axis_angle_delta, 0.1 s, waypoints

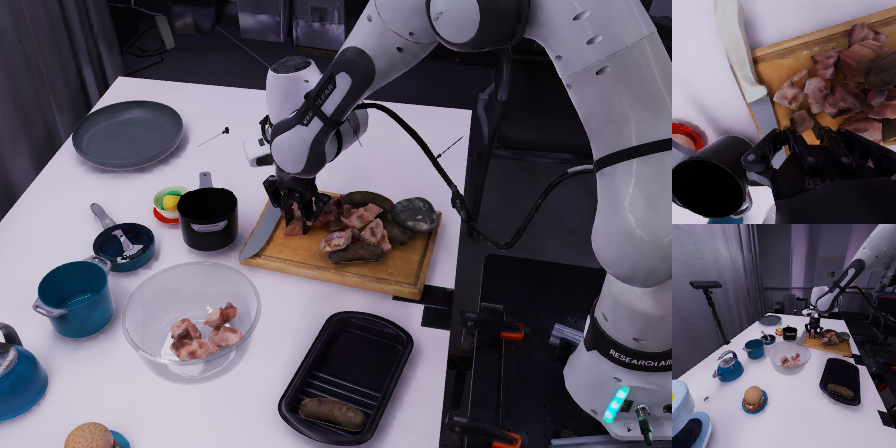R 543 -314 38, 0 1 -100, -95 32 0, 34. Camera 260 712 970, 15 -74 -66, -98 -20 0

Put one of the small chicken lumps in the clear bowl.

position: -0.2 -0.1 4.4; rotation: -0.81 -0.41 0.41 0.4; gripper: 0.0
